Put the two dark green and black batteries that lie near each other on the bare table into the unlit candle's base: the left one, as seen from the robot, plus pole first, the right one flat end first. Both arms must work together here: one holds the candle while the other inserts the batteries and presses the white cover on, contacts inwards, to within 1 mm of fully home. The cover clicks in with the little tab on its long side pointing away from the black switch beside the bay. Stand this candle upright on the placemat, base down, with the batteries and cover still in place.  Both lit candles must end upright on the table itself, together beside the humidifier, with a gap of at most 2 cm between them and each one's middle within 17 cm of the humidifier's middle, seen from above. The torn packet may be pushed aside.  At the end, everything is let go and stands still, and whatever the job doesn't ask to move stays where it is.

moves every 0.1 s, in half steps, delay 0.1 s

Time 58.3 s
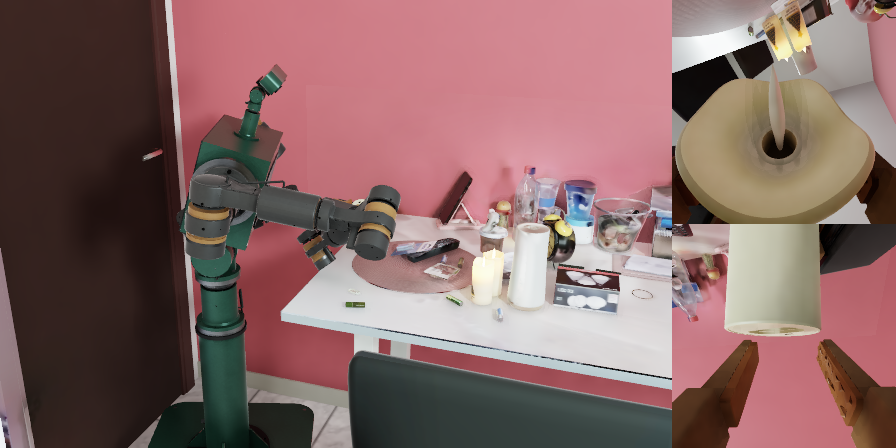C520 R514660714545502590411488544032e521623592 L521680722570491429561456565052e396699754 E500547

R496484488
R491470478
R489452464
R486438454
R495464472483500469500
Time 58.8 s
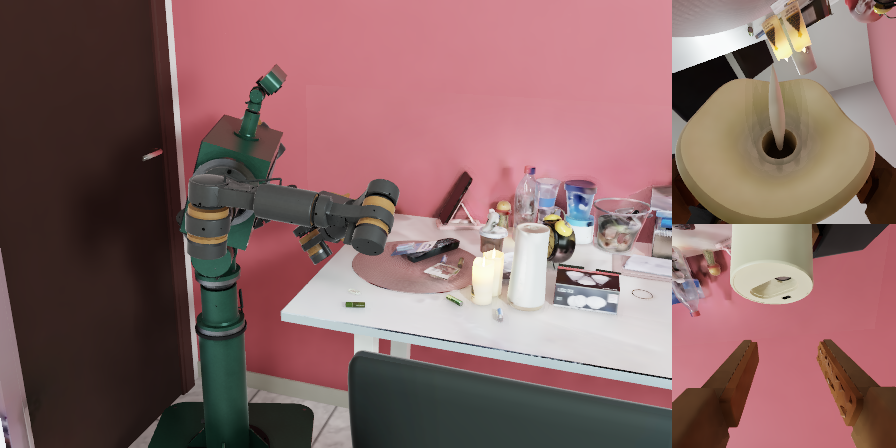C520 R511652708544502590411486544032e520616588 L521680722570491429561456566052e396699754 E500547

R502492494468498435500
R498498502464496427500
R498498500464498429500
R498500500464498429500
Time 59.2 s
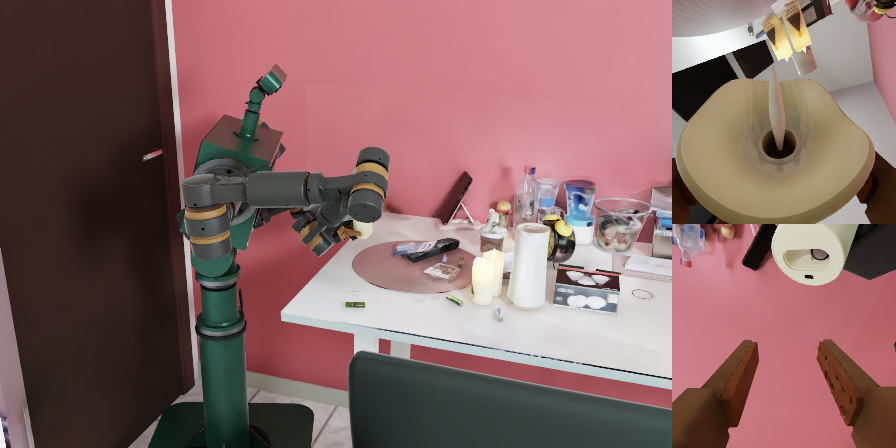C520 R511649706544503590416537540032e515601591 L521680722570491429561456565052e396699754 E500547

R498500502464498427500
R498502502464496427500
R498502502464496429500
R498500500481498461500
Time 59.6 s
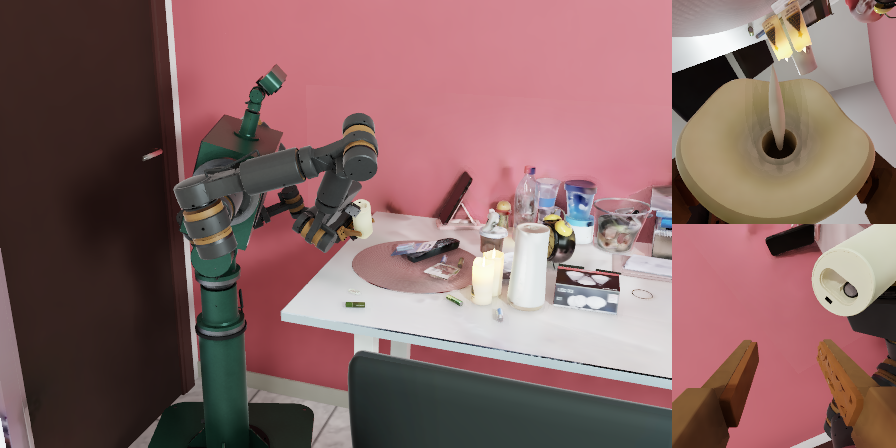C520 R511649706544503590452585521032e510587603 L521680722570491429561456565052e396699754 E500547

R498500502496500494500
hold
hold
hold
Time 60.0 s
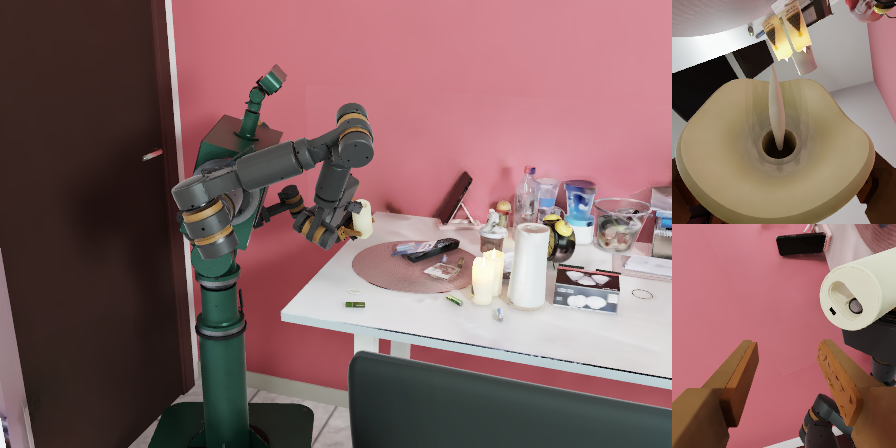C520 R511649706545503589461591517032e507583608 L521680722570491429561456565052e396699754 E500547

hold
R500506500498500498500e500500502
R502520500488500494500e496494506
R506538500474502491500e488482512
R510552498463504485500e481476523
